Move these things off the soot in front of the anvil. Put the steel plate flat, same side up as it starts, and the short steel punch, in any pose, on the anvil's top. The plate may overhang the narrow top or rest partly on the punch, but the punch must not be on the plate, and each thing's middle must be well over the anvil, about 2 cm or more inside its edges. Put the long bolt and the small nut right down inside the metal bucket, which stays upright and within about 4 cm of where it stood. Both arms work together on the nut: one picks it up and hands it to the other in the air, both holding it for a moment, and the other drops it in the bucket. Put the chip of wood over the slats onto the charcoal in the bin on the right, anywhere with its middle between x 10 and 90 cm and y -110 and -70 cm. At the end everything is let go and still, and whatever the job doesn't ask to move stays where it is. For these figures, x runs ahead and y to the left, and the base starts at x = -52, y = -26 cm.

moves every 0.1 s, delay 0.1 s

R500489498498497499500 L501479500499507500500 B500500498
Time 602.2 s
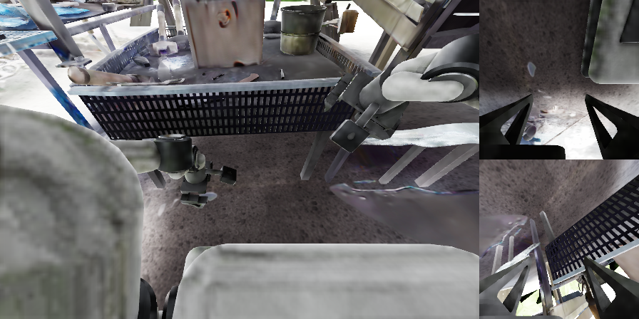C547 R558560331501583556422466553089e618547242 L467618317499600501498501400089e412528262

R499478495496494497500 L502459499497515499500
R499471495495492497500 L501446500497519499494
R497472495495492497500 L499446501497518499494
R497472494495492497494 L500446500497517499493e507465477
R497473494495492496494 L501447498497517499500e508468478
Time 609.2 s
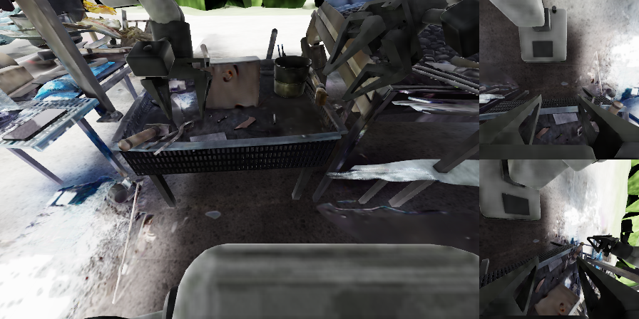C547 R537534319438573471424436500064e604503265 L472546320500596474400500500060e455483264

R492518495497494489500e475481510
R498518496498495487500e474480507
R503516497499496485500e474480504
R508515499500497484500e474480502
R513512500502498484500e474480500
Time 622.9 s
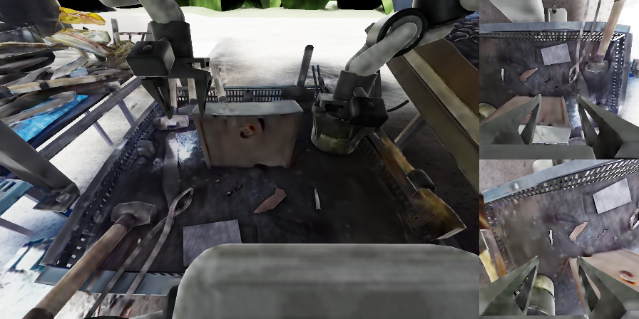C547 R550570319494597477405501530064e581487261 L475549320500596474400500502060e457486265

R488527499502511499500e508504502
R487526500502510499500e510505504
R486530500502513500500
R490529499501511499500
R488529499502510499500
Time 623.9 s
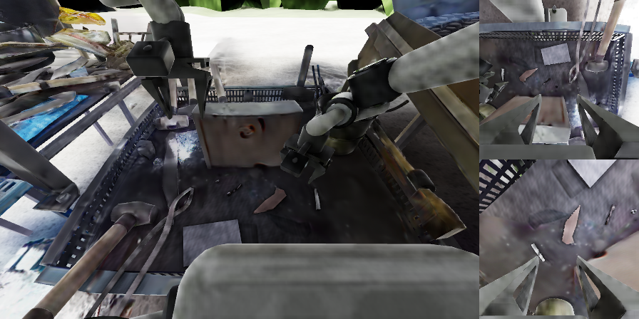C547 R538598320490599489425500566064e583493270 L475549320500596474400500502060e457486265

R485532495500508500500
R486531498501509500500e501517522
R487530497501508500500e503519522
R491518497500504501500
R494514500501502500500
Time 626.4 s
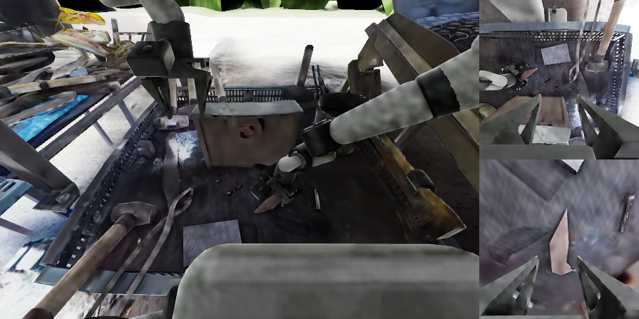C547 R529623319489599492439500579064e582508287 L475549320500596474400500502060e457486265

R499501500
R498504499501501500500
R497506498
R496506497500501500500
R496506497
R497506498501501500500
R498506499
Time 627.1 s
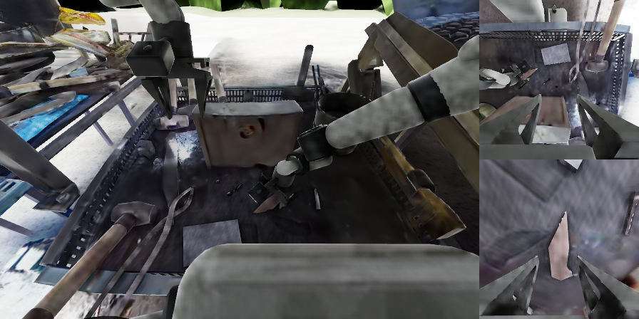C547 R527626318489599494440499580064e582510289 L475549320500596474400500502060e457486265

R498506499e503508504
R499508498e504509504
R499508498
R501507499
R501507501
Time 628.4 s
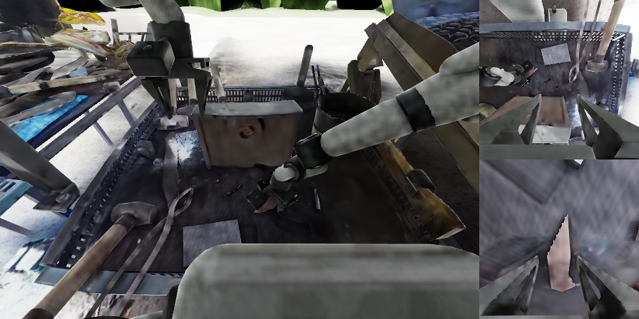C547 R527630317488599494441498580064e582514291 L475549320500596474400500502060e457486265

R500498499499500500460
R501500499499500500460
R500500500499500500460
R500500499499500500461
R500499499499500500461
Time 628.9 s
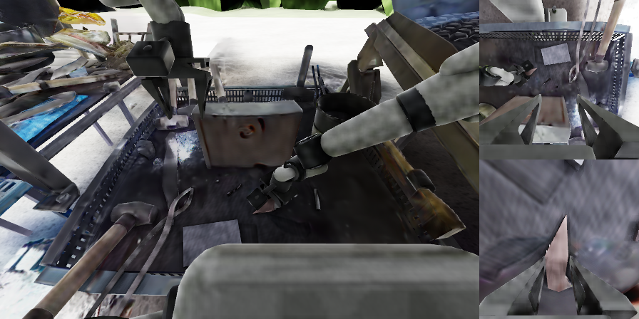C547 R527630317488599494441498580040e582513290 L475549320500596474400500502060e457486265

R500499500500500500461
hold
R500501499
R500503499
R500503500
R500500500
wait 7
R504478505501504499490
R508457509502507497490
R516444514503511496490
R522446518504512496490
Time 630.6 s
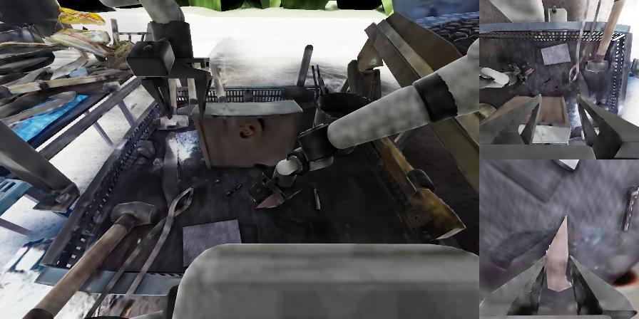C547 R529618320491599496447499585027e584506284 L475549320500596474400500502060e457486265

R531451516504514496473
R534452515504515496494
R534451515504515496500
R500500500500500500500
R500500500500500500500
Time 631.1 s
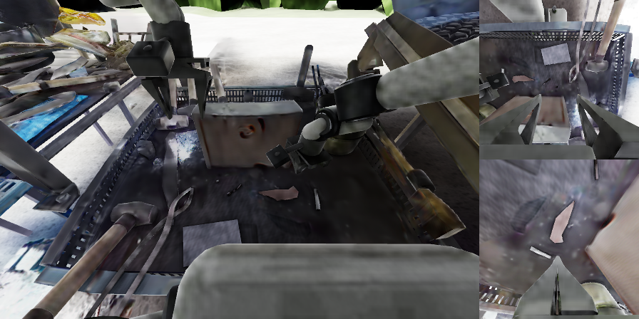C547 R543599327497600504465495594000e588495270 L475549320499596474400500502060e457486265

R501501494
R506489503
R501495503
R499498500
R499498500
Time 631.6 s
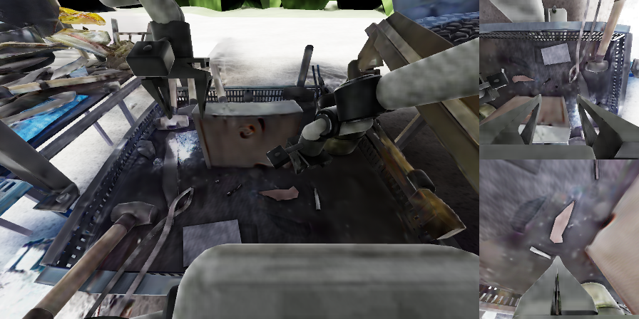C547 R543600326498600502465498594000e587496272 L475549320500596474400500502060e457486265

R491506500501507500534
R482514500503514500534
R478526497503514500540
R482530494501511500525
R489524496501507500513
R493519499501505500514
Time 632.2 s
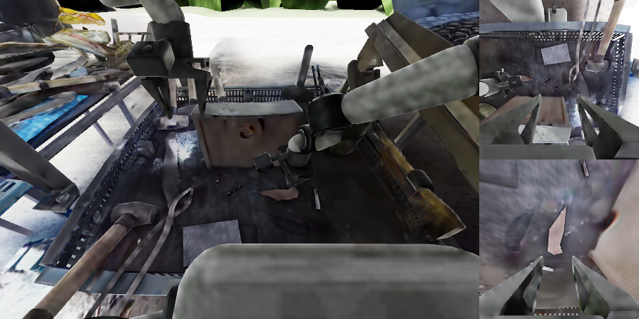C547 R536610325499600506486494599051e585502281 L475549320500596474400500502060e457486265

R496516501501505500511
R496515501501504501507
R497513499500503501500
R498510500501502500500
R498508501501502500500
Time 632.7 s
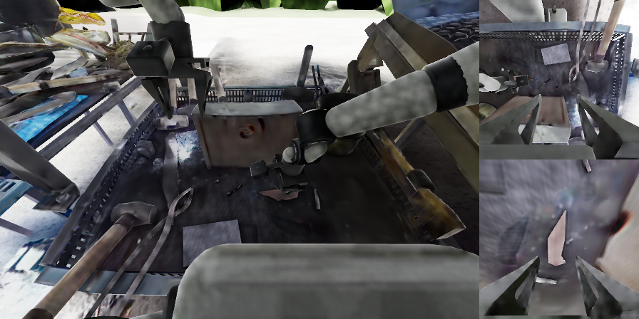C547 R535617325499600508492492599061e584508286 L475549320500596474400500502060e457486265

R497507500
R498507501501502500500
R498507501501502500500
R498505500
R498502501
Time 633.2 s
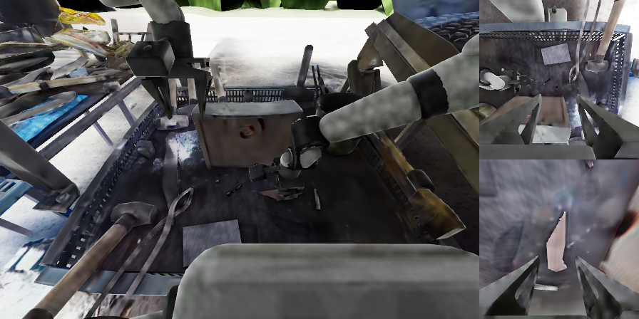C547 R535621325499600508495492600061e583511289 L475549320500596474400500502060e457486265

hold
hold
hold
hold
R500502500
R500505500
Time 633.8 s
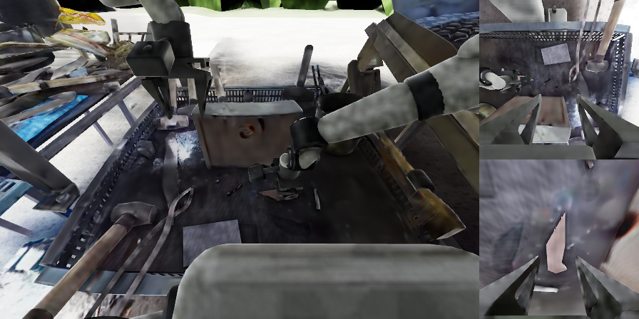C547 R534621325499600508495492600061e583512289 L475549320500596474400500502060e457486265

R500507499
R500508499
R501508499500499500500
R501508500500498500500
R501505500
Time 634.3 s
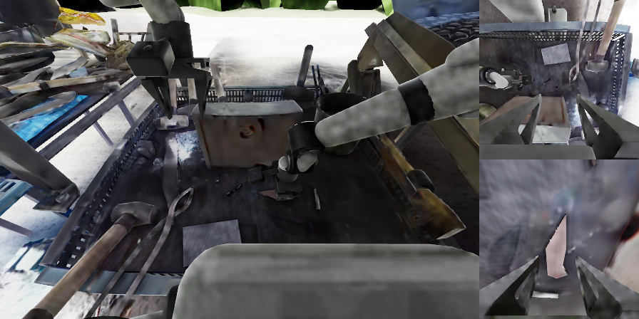C547 R534625325499600508495492600061e583514291 L475549320500596474400500502060e457486265

R499504501
R499506500
R500508500
R500508500
R500507501
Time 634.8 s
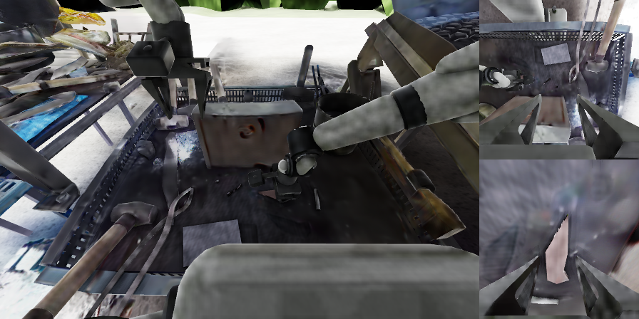C547 R534627325499600508495492600061e583516292 L475549320500596474400500502060e457486265

R500507501
R500508500
R500508500
R500500500500500500500
hold
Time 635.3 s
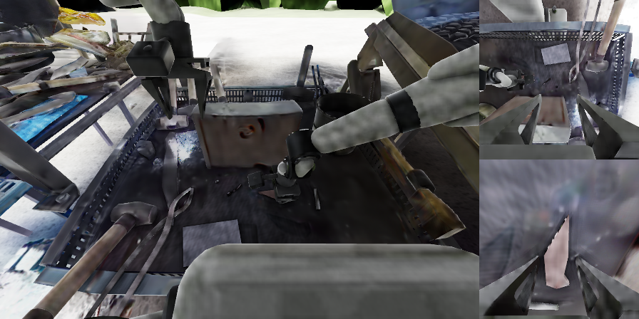C547 R534629325499600508495492600062e582517293 L475549320499596474400500502060e457486265

R500500499
R500499499
R501498499
R501497499
R501498499
R500499498500500500460
R500500498500500500460
R501501498500500500460
R500500499500499500462
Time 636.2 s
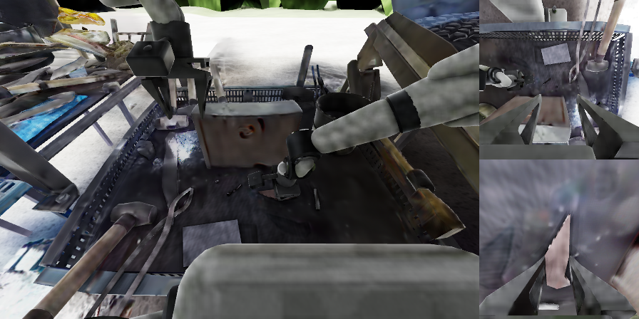C547 R534629325499600508495492600039e582517293 L475549320500596474400500502060e457486265

R500499500500499500462
R500500499500500500462
hold
R500501499
R500502500
R500504501
R500500500
R500500500
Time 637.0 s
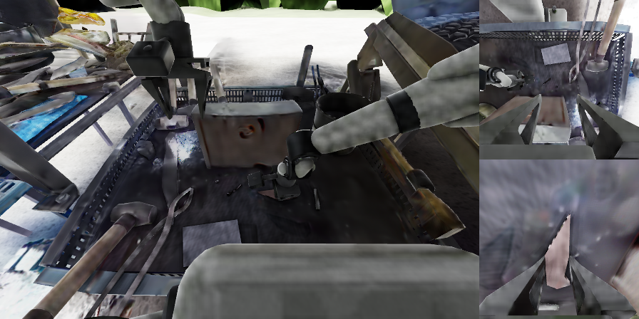C547 R534629325499600509495491599039e583515291 L475549320500596474400500502060e457486265

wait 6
R503478498501502499490
R506456497501505499490
R514443502503507498490
R522443510504508498490
R529447510503509497490
R531448512503510497490e505465461
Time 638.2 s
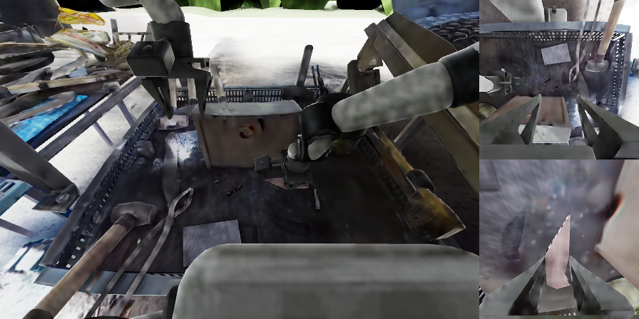C547 R542607326504599511505489599039e586503280 L475549320500596474400500502060e457486265

R531448513504510498490e503469460
R532448513504509498490
R533449514504510498490
R535449515504510497490
R537451514504510497490
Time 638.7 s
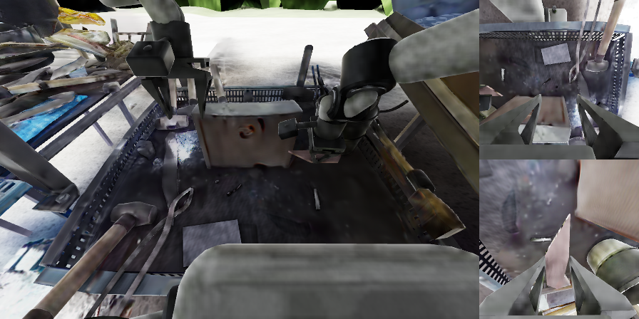C547 R557583331510599514520484597039e588491263 L475549320500596474400500502060e457486265

R539452514505509497490
R541456513505509497490
R543458513505510497490
R545461513505510498490
R547463512505509498490
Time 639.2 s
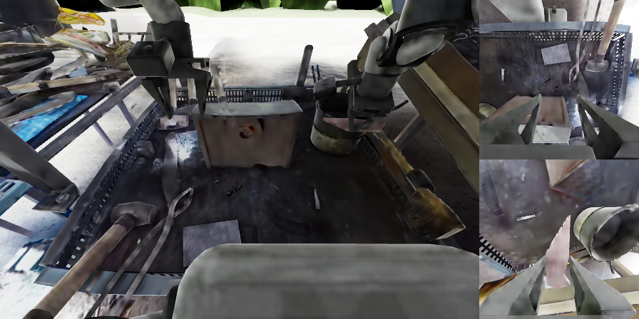C547 R577563338518597519535476591039e589487251 L475549320500596474400500502060e457486265

R548465511505508498490e498496485
R547465511505508498490e497496489
R546463512505509498490
R544464513505508498490
R546466512504508498490
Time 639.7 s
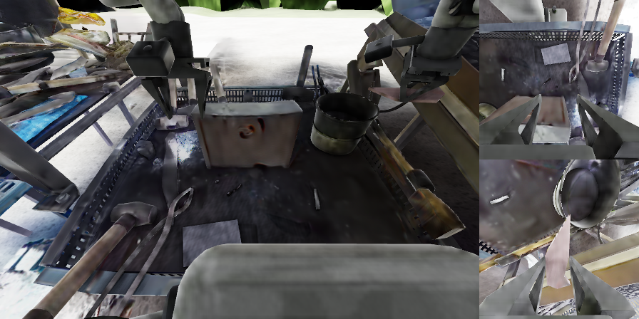C547 R602546344524594523548468582039e589486247 L475549320500596474400500502060e457486265

R546467511504508498490
R541474507504507499490
R535483504503505499490
R530486502502504499490
R534488498502505499490
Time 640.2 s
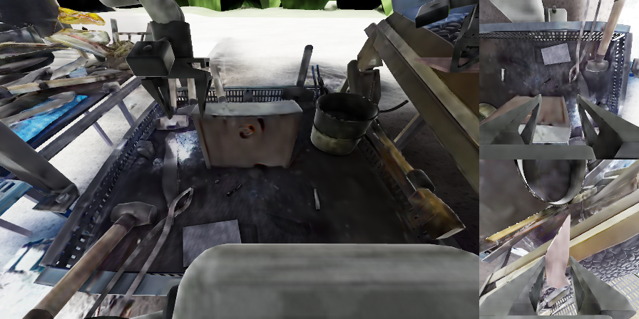C547 R621535347530592526555461574039e589487248 L475549320500596474400500502060e457486265

R536491495503505500490
R536493494503505500490
R536497491502504500490
R536499489502503499490
R537501488502504499490
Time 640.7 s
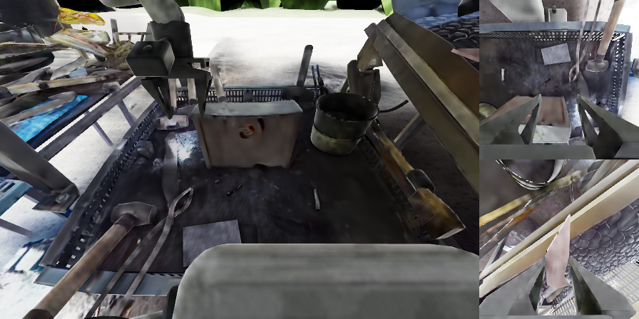C547 R638532345532591527560458568039e592489248 L475549320500596474400500502060e457486265

R526501491502503499490
R525500491502503499490
R531500490502503499490
R538501488503504499490
R528501489502503500490
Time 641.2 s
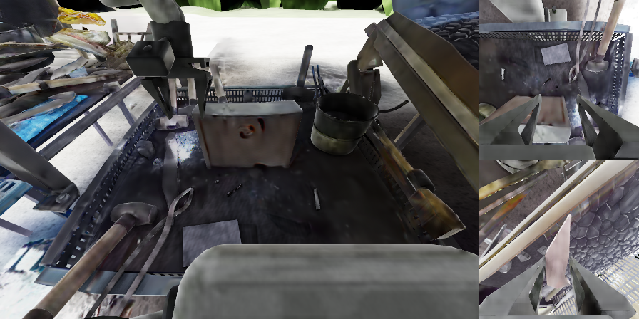C547 R652533340535589528564455563039e595491246 L475549320500596474400500502060e457486265

R526501490502503499490
R530500490502503499490
R537501488503504499490
R527500490502503499490
R525503491502502499490
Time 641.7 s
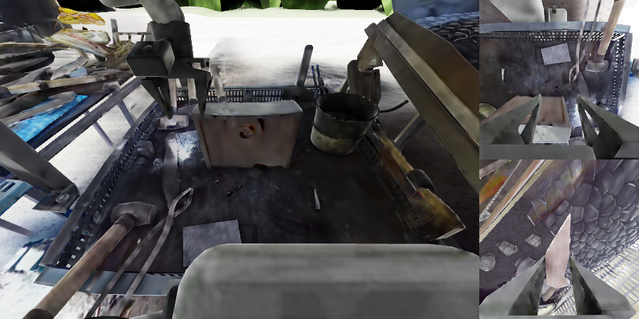C547 R667534334537588529567453557039e598494246 L475549320500596474400500502060e457486265

R529504492502502499490
R536506489502503499490
R537512487502504499490
R533516490502503499490
R528517491
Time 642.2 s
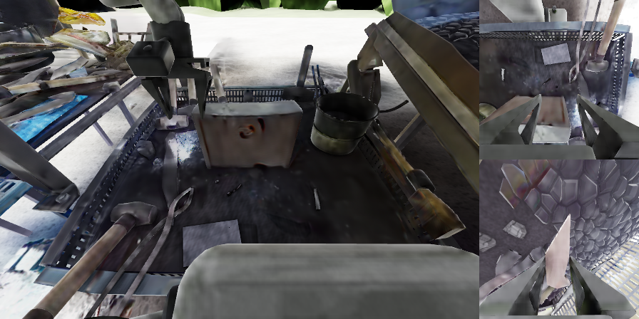C547 R681538331540587530568450554039e601497248 L475549320500596474400500502060e457486265

R517509494
R511510497
R509512499
R509514499
R509511497
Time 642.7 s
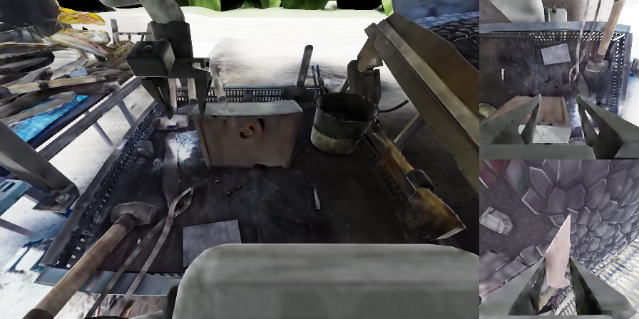C547 R687545329540587529568451554039e603499251 L475549320500596474400500502060e457486265

R508507498
R506506499
R505506499
R505505499
R505504499
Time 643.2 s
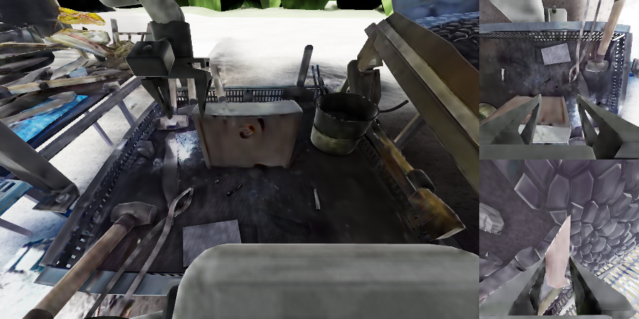C547 R690549329540587529568451554039e604501252 L475549320500596474400500502060e457486265

R505504499
R503502500
hold
R501497500
R501497500
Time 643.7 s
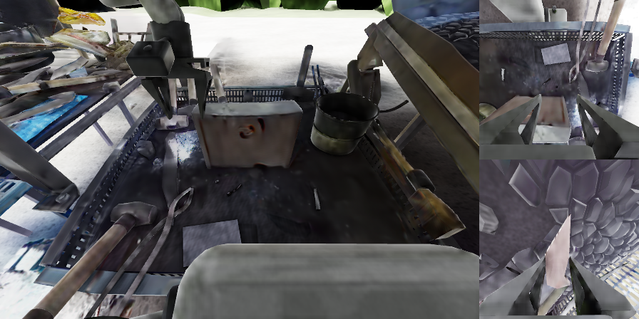C547 R691551328540587529569451554039e605502253 L475549320500596474400500502060e457486265

R500498500
hold
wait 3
R500501500
R500504500
R500505500
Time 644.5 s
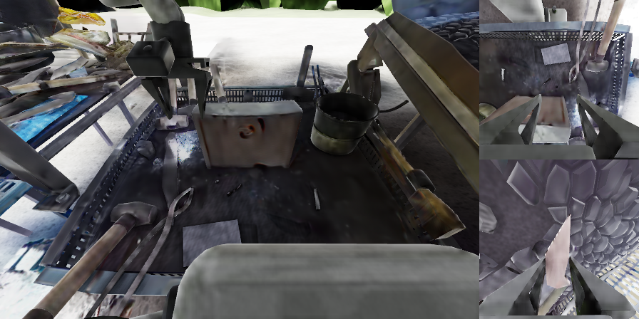C547 R692551328540587530569450553039e605502253 L475549320500596474400500502060e457486265

R500505500
R500507500
R500508500
R500509499
R500508499
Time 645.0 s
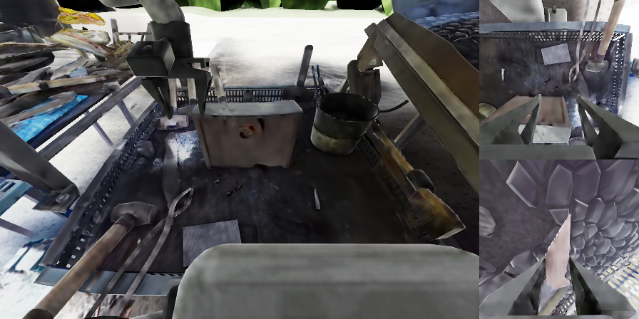C547 R691553329540586531568450553039e605503253 L475549320500596474400500502060e457486265

R500509499
R500509499
R500510498
R501509497
R502509497
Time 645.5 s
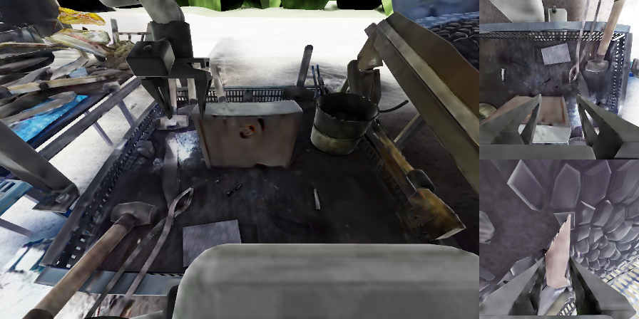C547 R691557329539586532568449553039e606503253 L475549320500596474400500502060e457486265

R502510497
R500500500500500500490
R500500500
hold
R501501499
R500501499499500500530
R501501498500500500530
